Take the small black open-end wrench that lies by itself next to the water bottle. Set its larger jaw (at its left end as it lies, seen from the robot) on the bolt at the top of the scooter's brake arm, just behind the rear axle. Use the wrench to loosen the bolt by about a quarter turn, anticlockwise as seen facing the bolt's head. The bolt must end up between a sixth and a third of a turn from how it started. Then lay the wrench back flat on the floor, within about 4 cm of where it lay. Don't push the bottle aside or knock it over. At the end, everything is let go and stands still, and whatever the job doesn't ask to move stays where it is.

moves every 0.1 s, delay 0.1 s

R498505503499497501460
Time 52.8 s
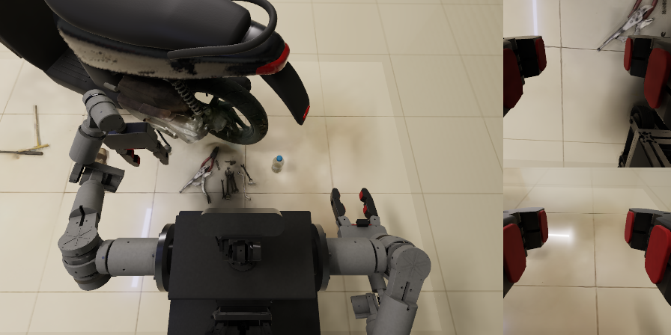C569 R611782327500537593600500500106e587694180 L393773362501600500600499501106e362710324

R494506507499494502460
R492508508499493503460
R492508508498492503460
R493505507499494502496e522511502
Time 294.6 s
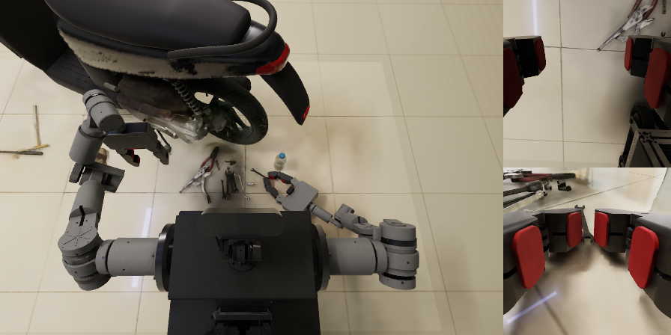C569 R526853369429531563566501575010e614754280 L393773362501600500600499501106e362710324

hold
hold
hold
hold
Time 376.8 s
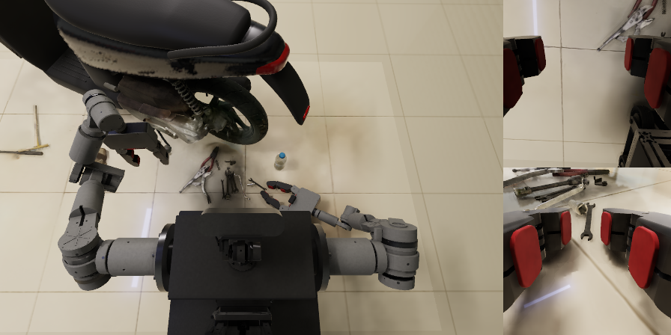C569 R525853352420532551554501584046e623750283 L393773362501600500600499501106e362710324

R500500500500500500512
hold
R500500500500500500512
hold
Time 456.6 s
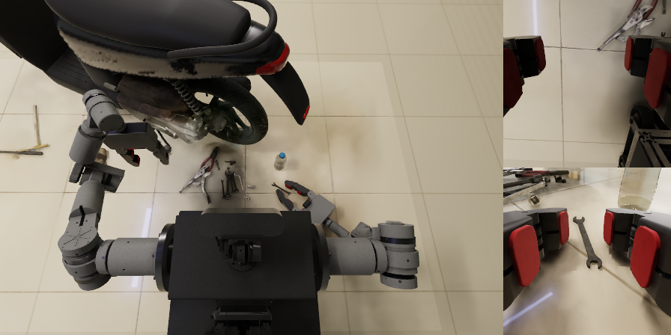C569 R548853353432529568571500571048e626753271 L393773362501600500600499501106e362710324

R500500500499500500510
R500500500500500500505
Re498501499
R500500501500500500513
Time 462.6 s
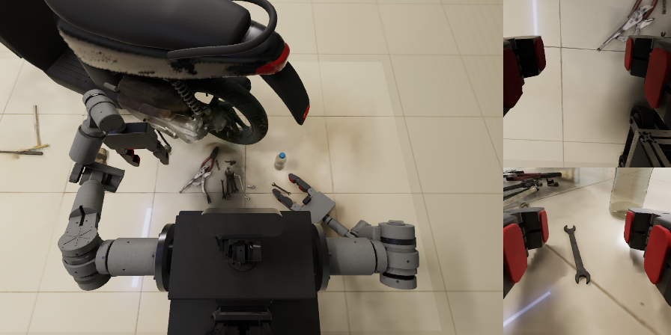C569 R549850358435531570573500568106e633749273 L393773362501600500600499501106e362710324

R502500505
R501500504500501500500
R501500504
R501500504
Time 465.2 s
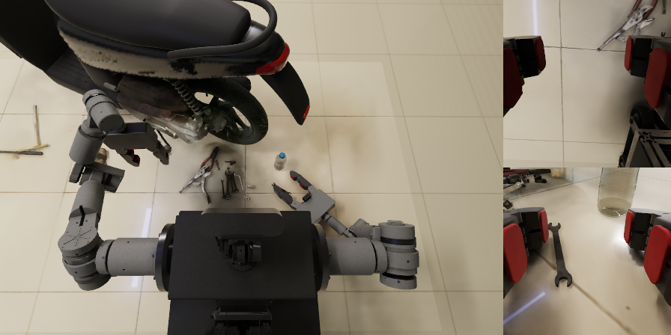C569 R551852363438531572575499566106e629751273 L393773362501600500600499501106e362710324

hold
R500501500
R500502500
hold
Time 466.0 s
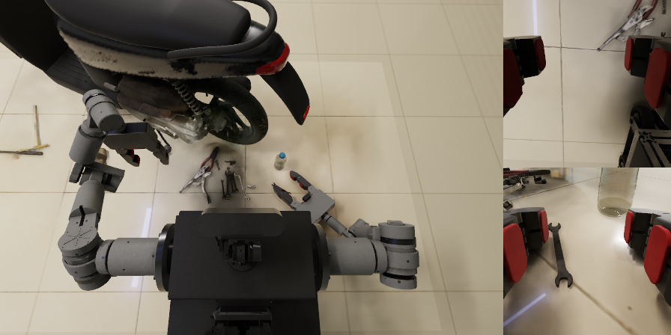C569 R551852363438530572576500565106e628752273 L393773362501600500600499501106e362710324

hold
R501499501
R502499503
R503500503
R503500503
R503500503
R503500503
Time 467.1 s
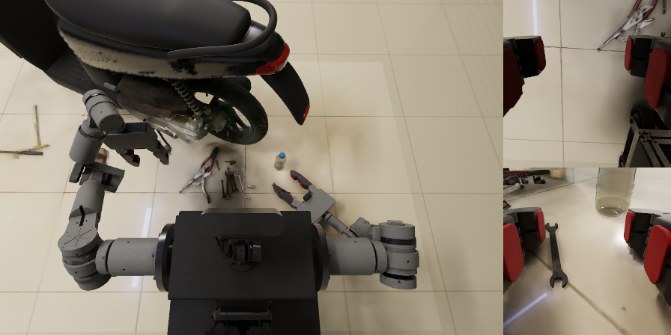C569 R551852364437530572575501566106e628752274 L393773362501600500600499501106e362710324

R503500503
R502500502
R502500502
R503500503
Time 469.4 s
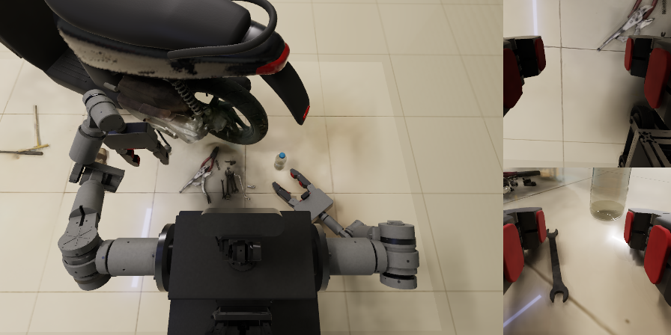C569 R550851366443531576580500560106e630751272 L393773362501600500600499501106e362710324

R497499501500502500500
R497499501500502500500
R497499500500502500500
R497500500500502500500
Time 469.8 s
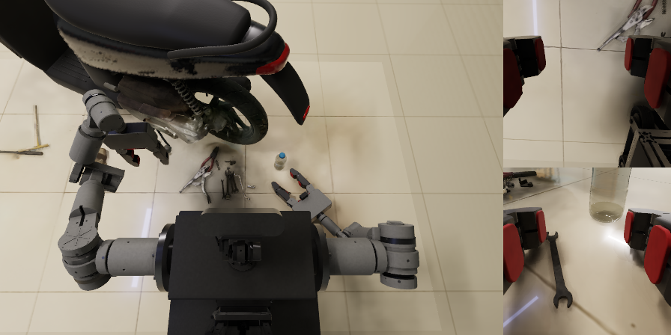C569 R549851367445531578581499558106e629751271 L393773362501600500600499501106e362710324

R497500500500502501500
R497499500500502501500
hold
R500501501
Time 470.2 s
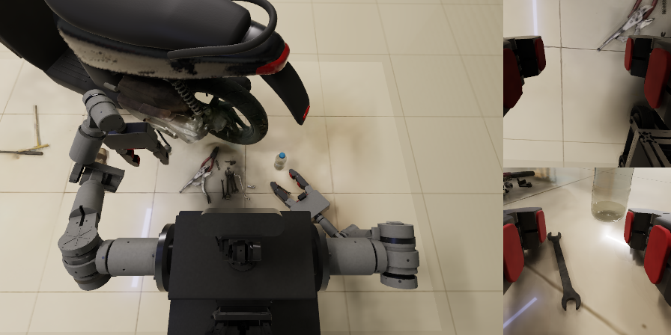C569 R548851366447531579583499556106e628752270 L393773362501600500600499501106e362710324

R500503501
R500503500
R500502500
hold
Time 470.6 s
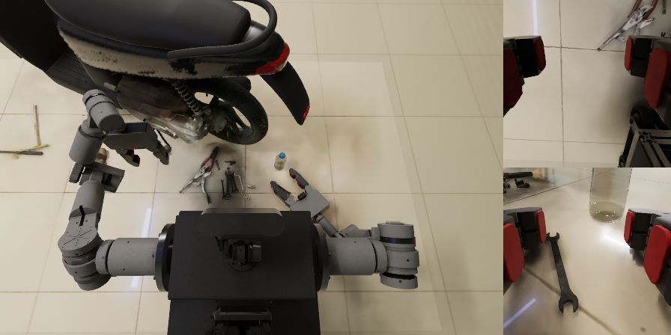C569 R548852367447530579583499555106e627753270 L393773362501600500600499501106e362710324

hold
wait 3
R500501500
hold
R500501500
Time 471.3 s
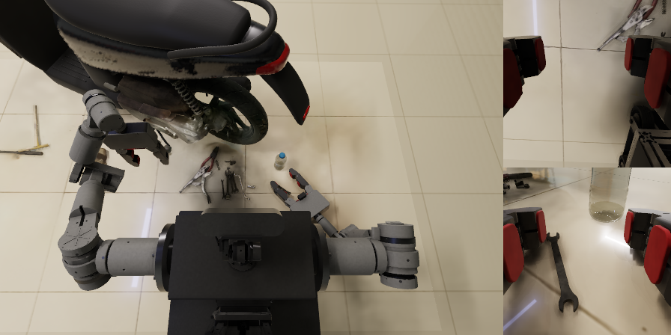C569 R548852368447530579583500555106e626753270 L393773362501600500600499501106e362710324

R500502500
R500500500
hold
hold
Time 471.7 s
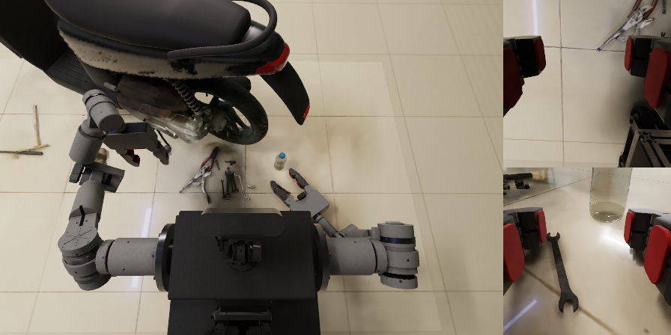C569 R548852368447530579583500555106e626753270 L393773362501600500600499501106e362710324

hold
hold
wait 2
R500501500
R500501500
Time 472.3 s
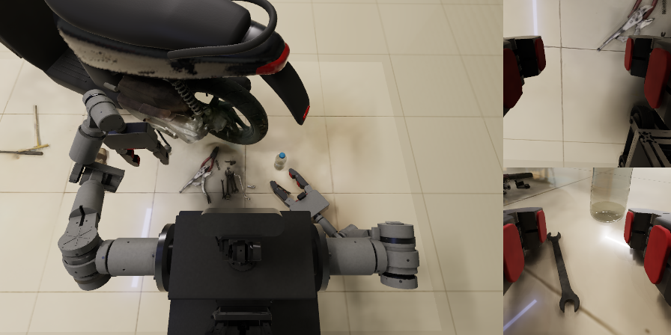C569 R548852368447530579583500555106e626753270 L393773362501600500600499501106e362710324

R501500501
R502500502
R503501503
R503501503
R502501502
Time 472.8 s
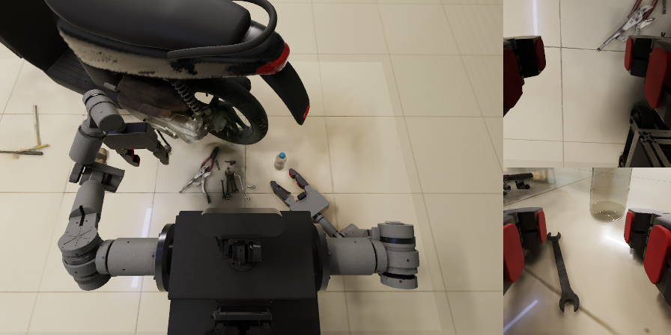C569 R548852368447530579583501555106e625753270 L393773362501600500600499501106e362710324

R502501501
R503501502
R502501502
R502501502
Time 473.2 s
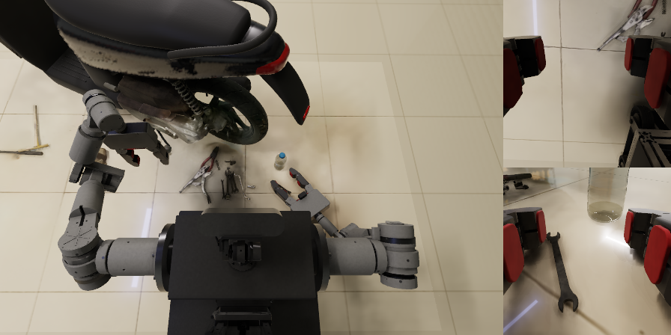C569 R549852369447530579583501555106e625753271 L393773362501600500600499501106e362710324

R503501502
R503501502
R503501502
R502500502
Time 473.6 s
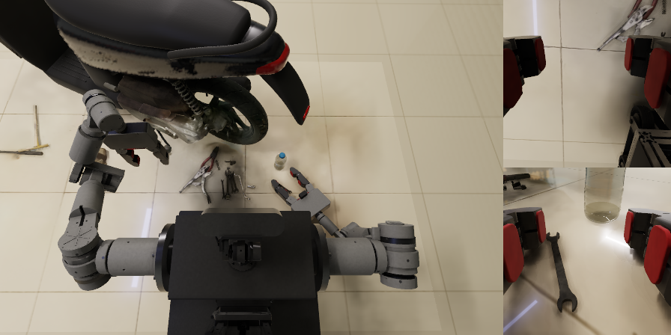C569 R550852370447530579583501555106e625753271 L393773362501600500600499501106e362710324

R502501502
R503501502
R502501502
hold
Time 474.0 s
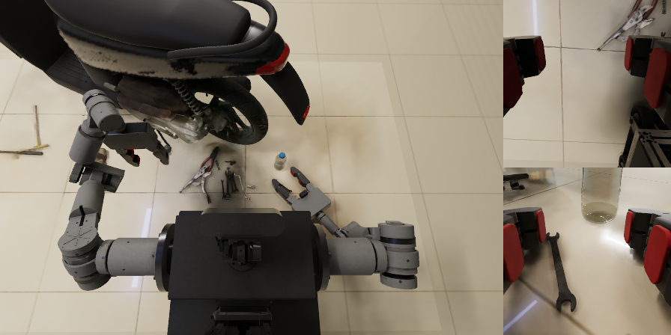C569 R551852370447530579583501555106e625753272 L393773362501600500600499501106e362710324

hold
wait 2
R502500500500502500500
R503500501500504500500
R503501501500504500500
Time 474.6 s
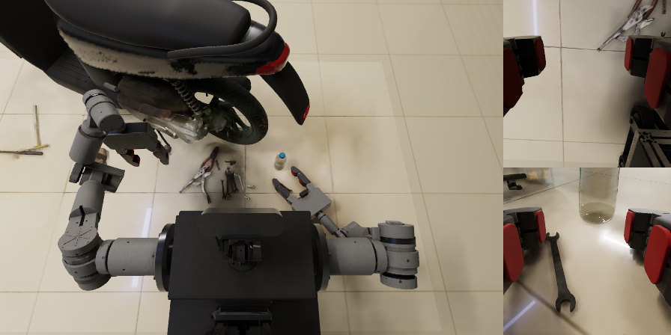C569 R551852371448530580584500554106e625753271 L393773362501600500600499501106e362710324

R503501501500504500500
hold
R502500501500502500500
R503500501500503500500
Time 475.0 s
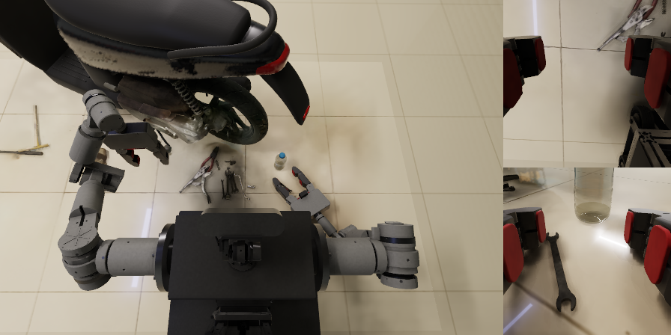C569 R552852371452530583587501550106e624754269 L393773362501600500600499501106e362710324

R502501500
R502501500500503500500
R503500501500504500500
hold
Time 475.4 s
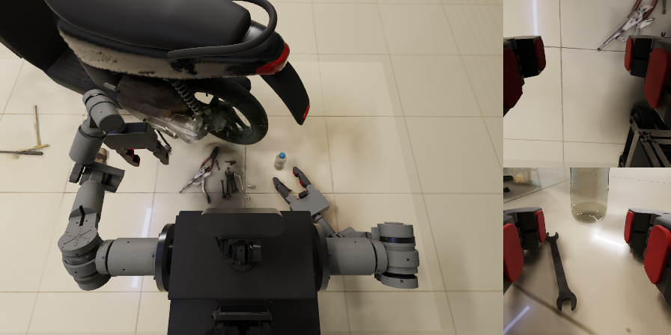C569 R553852372456530585589501546106e623754268 L393773362501600500600499501106e362710324

R502501500500502499500
R503500501500503499500
hold
R502501500500503500500
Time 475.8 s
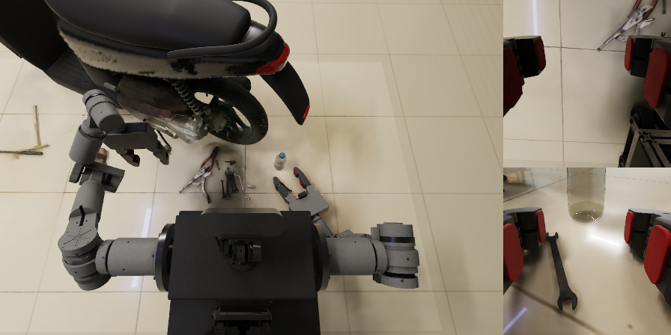C569 R553852372459530586590501543106e623755266 L393773362501600500600499501106e362710324

R503501500500504500500
R502500500
hold
hold
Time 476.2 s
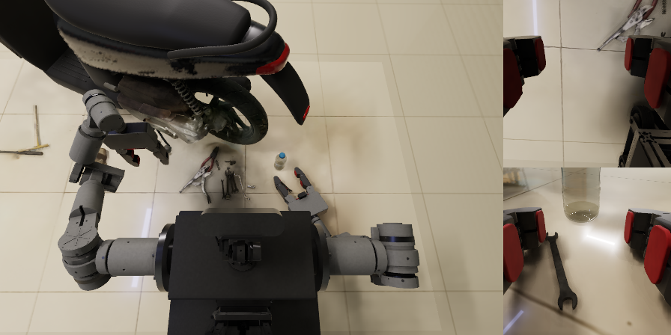C569 R555852372462530588592501539106e622755265 L393773362501600500600499501106e362710324

hold
R500501500
R500500500
hold
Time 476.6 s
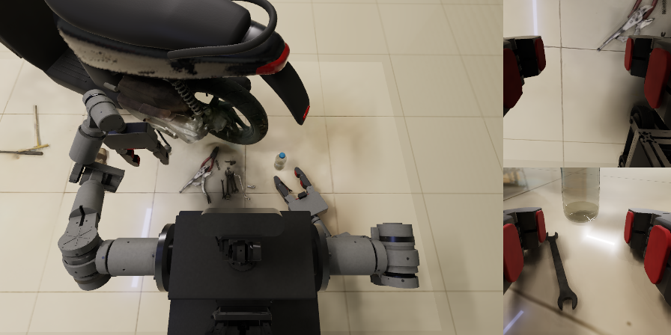C569 R555852372462530588592501539106e622755265 L393773362501600500600499501106e362710324

hold
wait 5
R500496499
R500492500
R502493494500498501464
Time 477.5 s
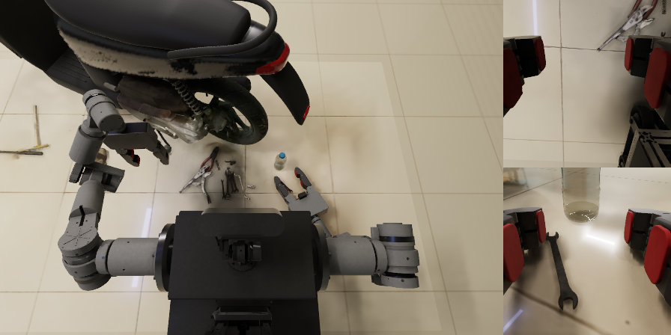C569 R555851371462531587592500540106e623755265 L393773362501600500600499501106e362710324

R504496489500496501464
R504498487500496501517
R503498486500496501500
R504497486501496501505
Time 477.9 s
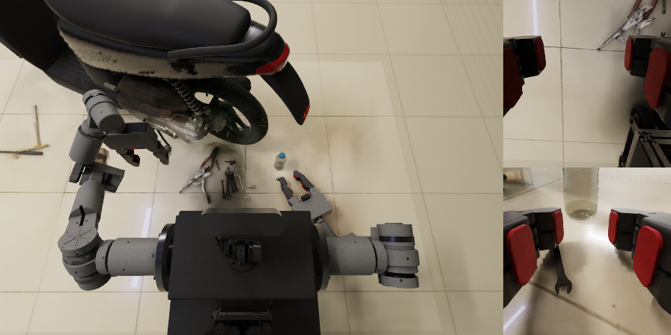C569 R557850368458531586590500544065e628753264 L393773362501600500600499501106e362710324

R503498488501496501513
R502499489500496501477
R503500489500496501489
R503500489501496500523
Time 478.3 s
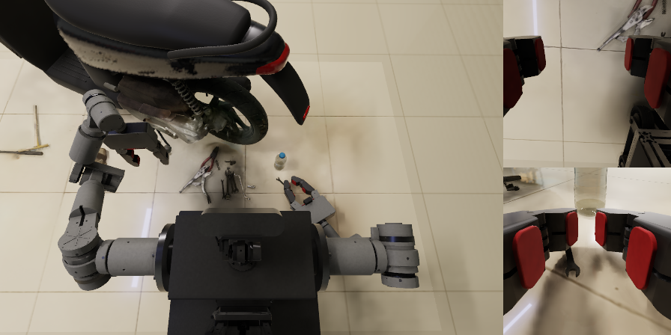C569 R558850362453530583587501549044e630752264 L393773362501600500600499501106e362710324

R502499490501497500500
R501499491501497501516
R501500493
R501500493500498501505
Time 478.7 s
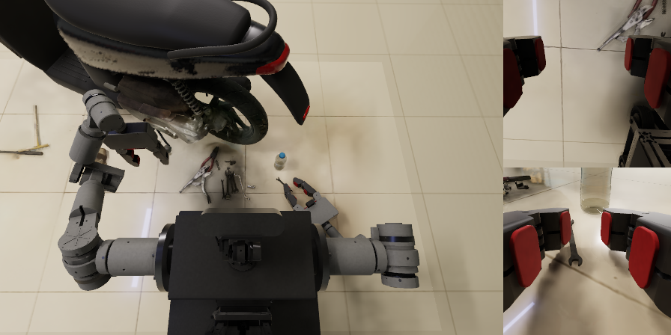C569 R559850358449528581585500553046e631752264 L393773362501600500600499501106e362710324

R501499493500498501512
R501499494500498500500
R501499495501498500510
R502500495
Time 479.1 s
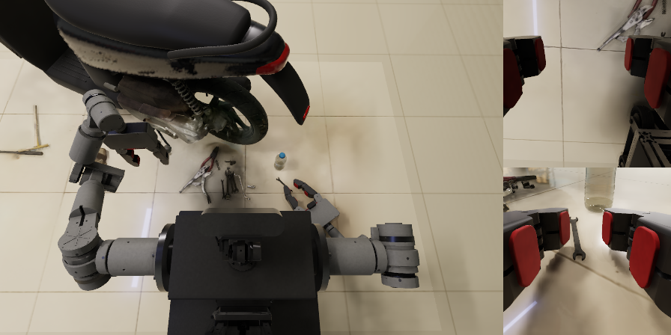C569 R559850356447528580583500556054e631752263 L393773362501600500600499501106e362710324

R501500495500498501500
R500499495500498501514
R500499497
R500499497
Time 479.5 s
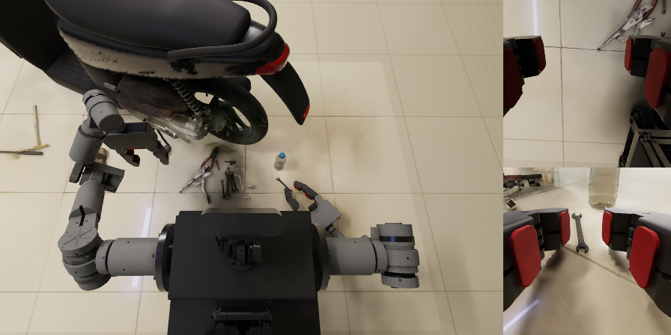C569 R560850353444527578582500558044e630752263 L393773362501600500600499501106e362710324

R501500497500499501517
R501500497
R500499497500499500508
R500499497500499500508
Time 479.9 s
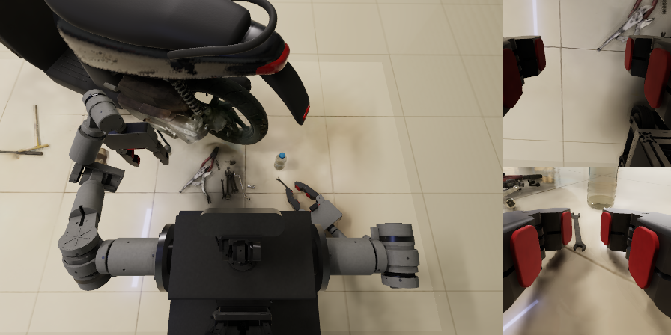C569 R561850353444527578581500558052e630752263 L393773362501600500600499501106e362710324

R500500497
R500501499500499501513
R500502500
R499502500
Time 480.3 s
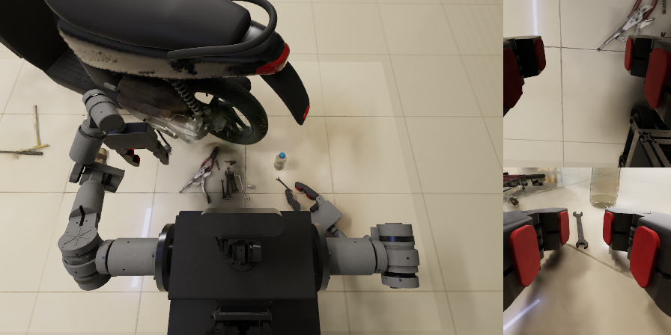C569 R561851352443527577580500560043e629753263 L393773362501600500600499501106e362710324

R498502500500500501514
hold
hold
R500500500500500500515
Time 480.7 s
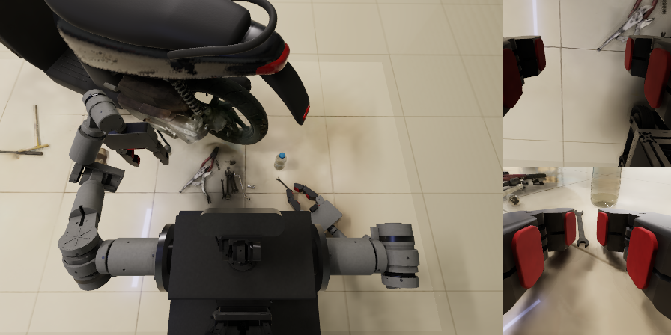C569 R561851352442526577580500560047e626754263 L393773362501600500600499501106e362710324

hold
R500500500500500500509
R500500500500500500505
hold
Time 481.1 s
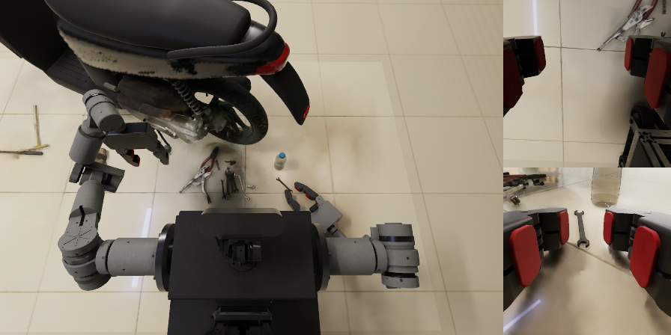C569 R560851352442526577580500560045e626754263 L393773362501600500600499501106e362710324

R500500500500500500515
hold
hold
R500500500500500500516
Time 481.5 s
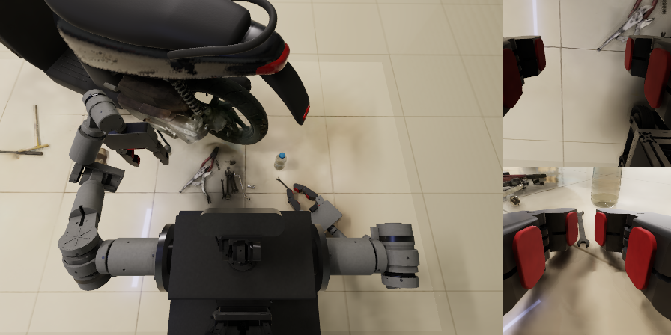C569 R560851352442526577580500560044e626754263 L393773362501600500600499501106e362710324

hold
R500500500500500500506
R500500500500500500513
hold
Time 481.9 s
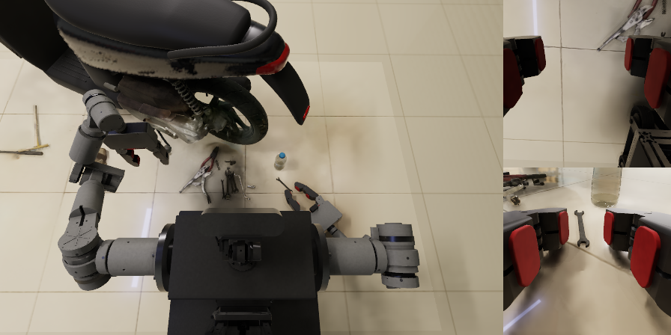C569 R560851352442526577580500560048e626754263 L393773362501600500600499501106e362710324

R500500500500500500510
R500500500500500500505
hold
R500500500500501500514
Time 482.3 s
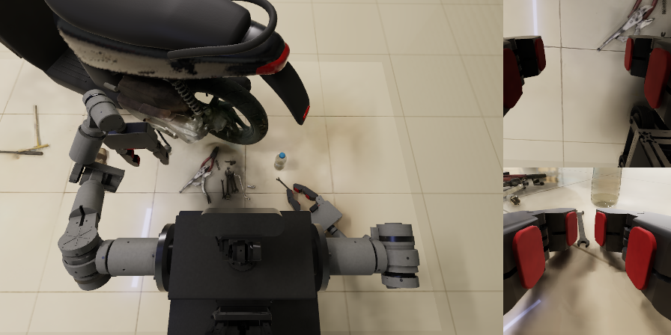C569 R560851352442526577580500560045e626754263 L393773362501600500600499501106e362710324

hold
hold
R500500500500500500517
hold
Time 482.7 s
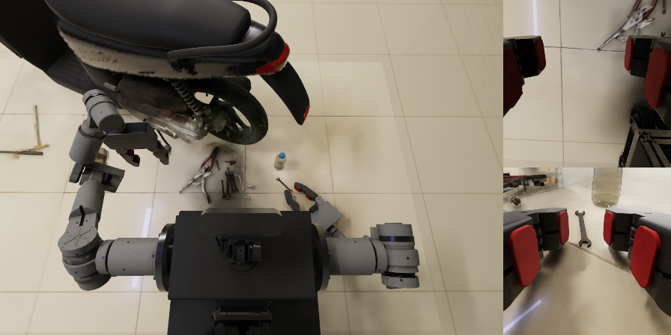C569 R560851351442526577580501560051e626754262 L393773362501600500600499501106e362710324

R500500500500500500507
R500500500500500500510
hold
R500500500500500500512
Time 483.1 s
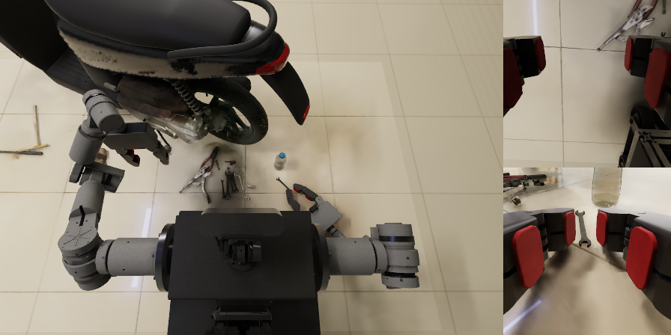C569 R560851351442526577580501560046e626754262 L393773362501600500600499501106e362710324

hold
hold
R500500500500500500514
hold
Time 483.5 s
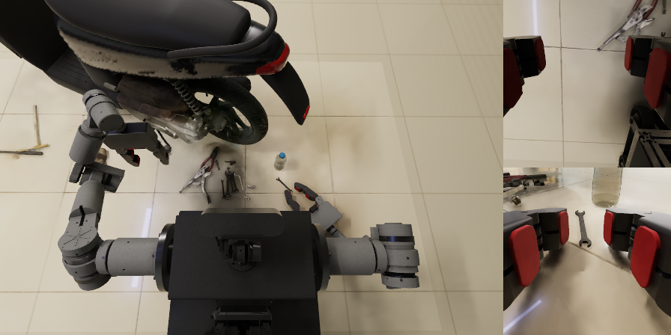C569 R560851351442526577580501560054e626754262 L393773362501600500600499501106e362710324

hold
R500500500500500500516
hold
R500500500500500500509
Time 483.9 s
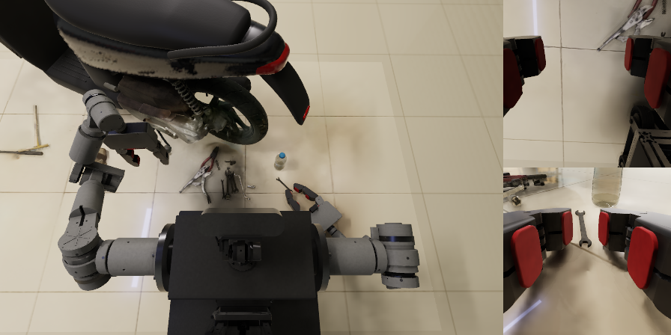C569 R560851351442526577580501560046e626754262 L393773362501600500600499501106e362710324

R500500500500500500507
hold
R500500500500500500514
hold
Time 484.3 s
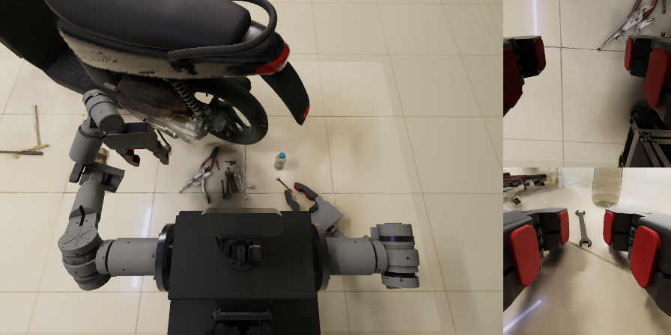C569 R560851351442526577580501560055e626754262 L393773362501600500600499501106e362710324

hold
R500500500500500500514
hold
R500500500500500500505
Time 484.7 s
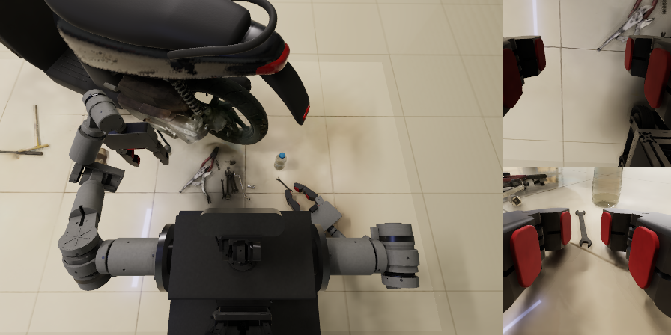C569 R560851351442526577580501560046e626754262 L393773362501600500600499501106e362710324

R500500500500500500512
hold
R500500500500500500511
hold
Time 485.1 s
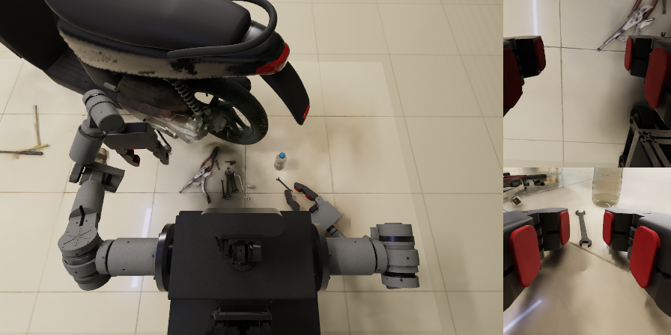C569 R560851351442526577580501560054e626754262 L393773362501600500600499501106e362710324

hold
R500500500500500500516
hold
hold
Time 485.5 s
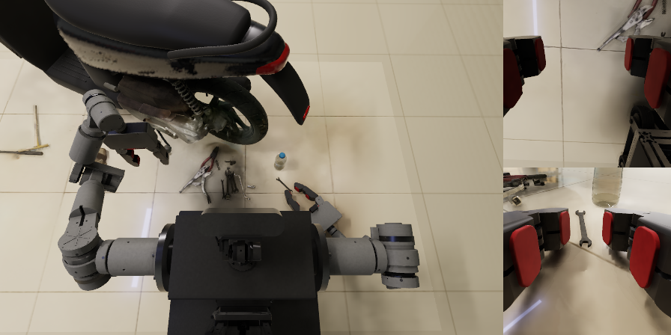C569 R560851351442526577580501560044e626754262 L393773362501600500600499501106e362710324

R500500500500500500516
hold
R500500500500500500507
R500500500500500500510
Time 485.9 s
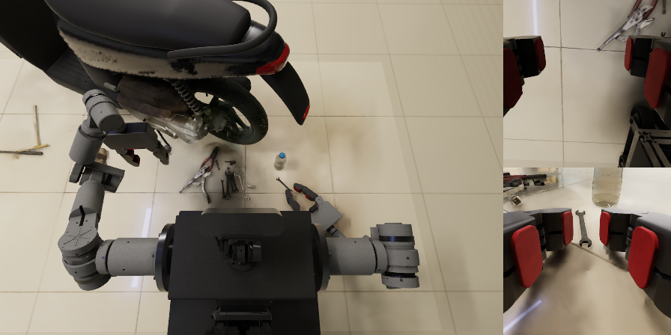C569 R560851351442526577580501560050e626754262 L393773362501600500600499501106e362710324

hold
R500500500500500500513
hold
hold
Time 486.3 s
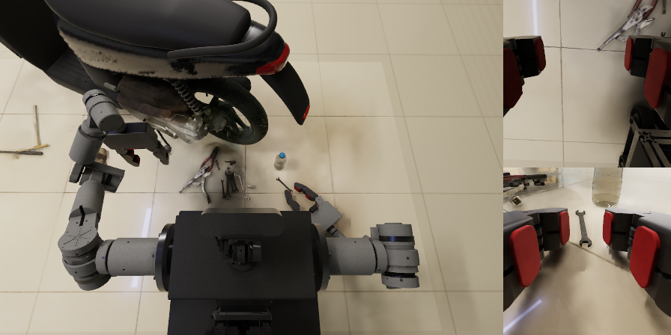C569 R560851351442526577580501560043e626754262 L393773362501600500600499501106e362710324

R500500500500500500514
hold
R500500500500500500505
R500500500500500500513
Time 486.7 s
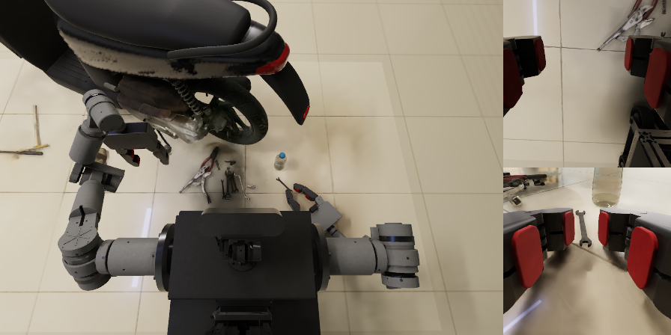C569 R560851351442526577580501560048e626754262 L393773362501600500600499501106e362710324

hold
R500500500500500500509
R500500500500500500506
hold
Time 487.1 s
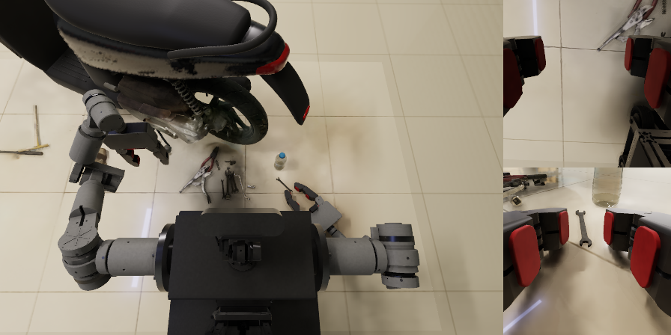C569 R560851351442526577580501560044e626754262 L393773362501600500600499501106e362710324

R500500500500500500515
R500501500
R500503500
R500503500500500500516
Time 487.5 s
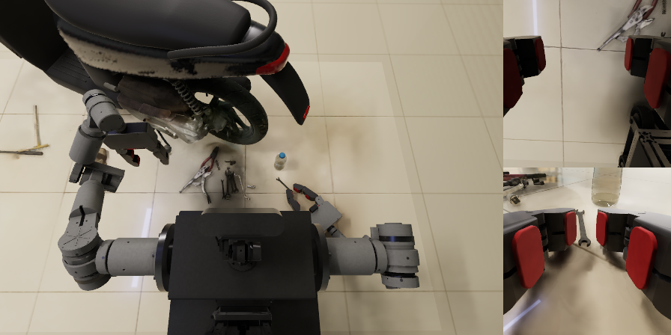C569 R560852351443527577580500560046e625754262 L393773362501600500600499501106e362710324

R499502500
R499502500500500500507
R499503499500500500509
R500503500
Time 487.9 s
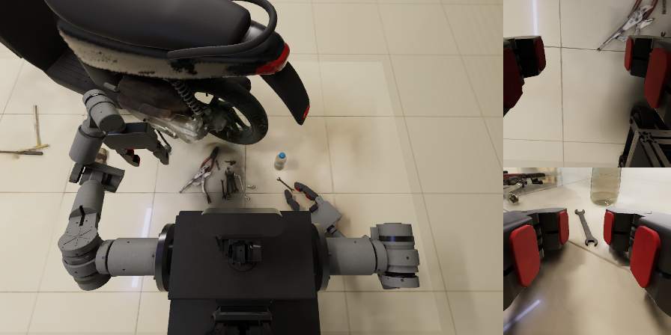C569 R560852352443526578580500559047e623755262 L393773362501600500600499501106e362710324

R499502500500500500512
R499501500
hold
R500502499500499500512
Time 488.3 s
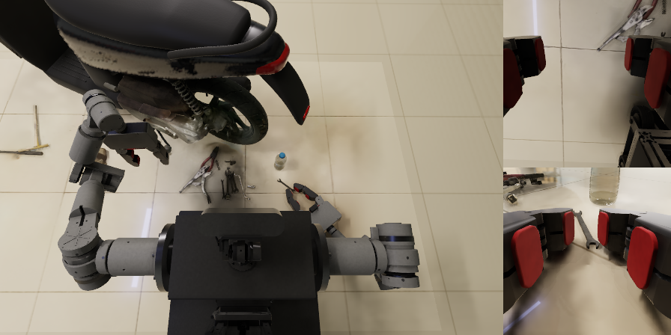C569 R561853352443526578581501559047e620756261 L393773362501600500600499501106e362710324

hold
R499501499500500500509
Re505499501
Re506498502
